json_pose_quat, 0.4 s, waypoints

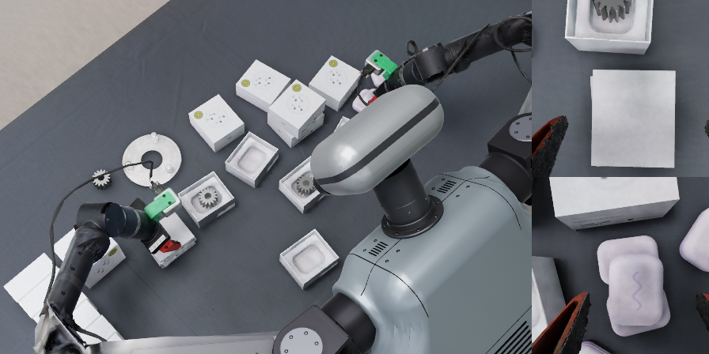R 368 -359 74, 42 3 -91, 7 -100 0, 68. L 432 232 92, -3 -43 -90, -100 5 1, 91. Camera -81 399 1390, 32 -28 -90, -66 -75 0
{"right": {"position": [0.368, -0.359, 0.074], "rotation": [0.006, -0.976, -0.036, -0.215], "gripper": 0.068}, "left": {"position": [0.432, 0.232, 0.092], "rotation": [0.161, 0.673, -0.706, 0.149], "gripper": 0.091}}

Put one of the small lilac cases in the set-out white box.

{"right": {"position": [0.368, -0.359, 0.042], "rotation": [0.006, -0.976, -0.036, -0.214], "gripper": 0.067}, "left": {"rotation": [0.160, 0.674, -0.706, 0.149]}}
